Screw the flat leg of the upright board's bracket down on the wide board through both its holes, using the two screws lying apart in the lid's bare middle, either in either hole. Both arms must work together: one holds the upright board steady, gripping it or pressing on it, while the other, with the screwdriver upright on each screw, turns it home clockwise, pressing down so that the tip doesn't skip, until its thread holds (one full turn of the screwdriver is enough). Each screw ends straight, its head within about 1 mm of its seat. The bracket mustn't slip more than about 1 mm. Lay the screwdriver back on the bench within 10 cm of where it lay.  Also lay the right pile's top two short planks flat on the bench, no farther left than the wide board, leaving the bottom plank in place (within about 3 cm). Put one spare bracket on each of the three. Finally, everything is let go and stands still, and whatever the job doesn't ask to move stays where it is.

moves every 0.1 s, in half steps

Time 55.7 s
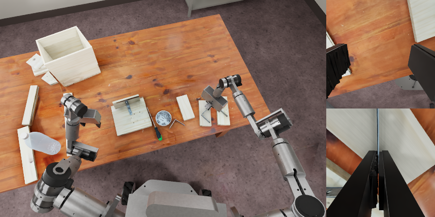C567 R574789370500600499432500573006e606703308 L408758333500600499600500491072e397741297

R500500500500500500513
hold
hold
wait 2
R500486500
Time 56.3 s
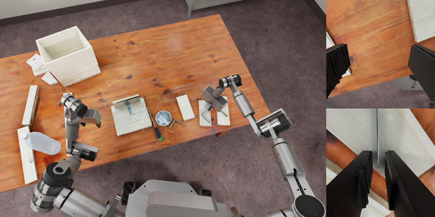C567 R574789370500600499432500573015e606703308 L408758333500600499600500491072e397741297

R500472500
R500470500
R500470500
R483476490502518500500
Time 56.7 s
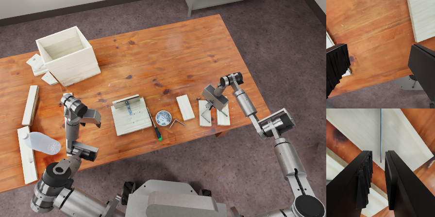C567 R573783369500600499434500575015e609703309 L408758333500600499600500491072e397741297

R466482477502534500500
R444492459500552500500
R425500447500570500500
R416502442500574500500
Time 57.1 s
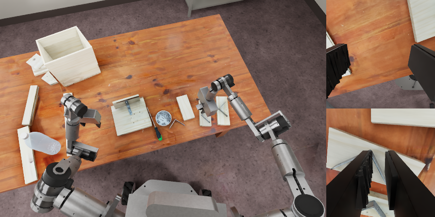C567 R560781361500600500474500597015e606707307 L408758333500600499600500491072e397741297

R416502442500578500500
R416504442500576500500
R418506442500574500500
R431522452500566502500
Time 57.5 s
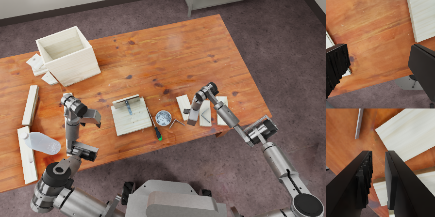C567 R542782348500600500533500595015e597712303 L408758333500600499600500491072e397741297

R444538461500558502500
R467528473498536500500
R485512487498516500500
R496504496500506500500
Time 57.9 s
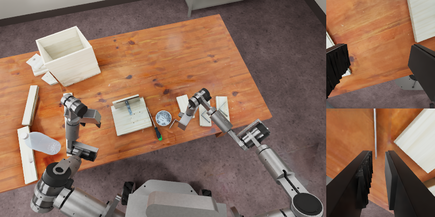C567 R536787344500600499554501584015e592716299 L408758333500600499600500491072e397741297

R498502498
hold
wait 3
R494512501
R488526503
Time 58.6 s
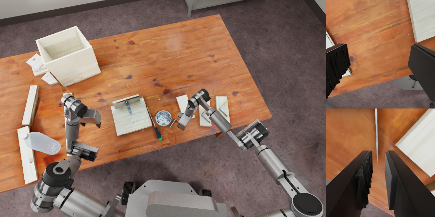C567 R535789344499600500555501584015e591716299 L408758333500600499600500491072e397741297

R494526501
R498522498
R500516500
R502510498
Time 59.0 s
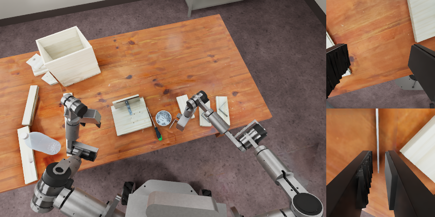C567 R534793344499600500555501584015e589716298 L408758333500600499600500491072e397741297

R500504500500500500495
R500500500500500500495
R500500500500500500495
R500500500500500500495
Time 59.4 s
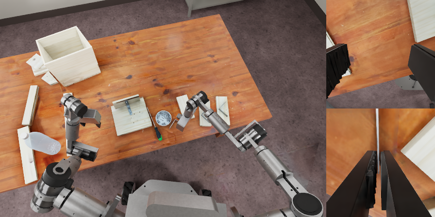C567 R534793344499600499555501584004e589717298 L408758333500600499600500491072e397741297

R500500500500500500496
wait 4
R500500500500500500505
hold
hold
hold
R500472500500506500500
R500444502500510500500
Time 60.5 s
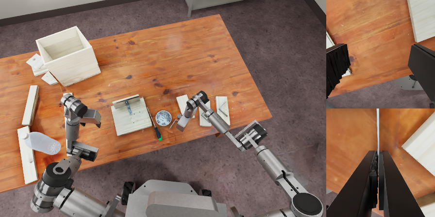C567 R535791343500600499557501582002e589716298 L408758333500600499600500491072e397741297

R505458512500536500500
R504474520502564500500
R504482520500572500500
R506486520500574500500
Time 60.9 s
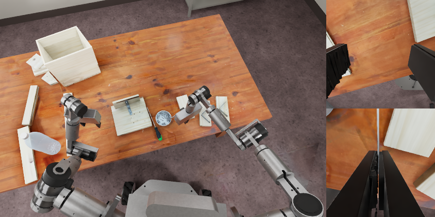C567 R536784347500600499588500547002e588714299 L408758333500600499600500491072e397741297

R506486522500574500500
R504488522500574500500
R504492522500574500500
R504496524500574502500
